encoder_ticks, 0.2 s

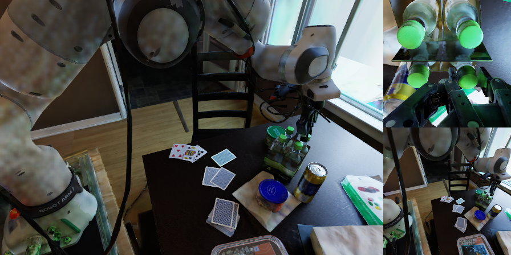R joints -16 50 7 -74 -22 128 78, 750 -189 160, 5 -20 -98, 97 24 0, 33. Camera 155 -425 624, 39 67 -63, 85 -53 -3
1861,2622,2129,1211,1802,3504,2932,33

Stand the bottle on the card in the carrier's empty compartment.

1858,2598,2134,1206,1806,3481,2922,40
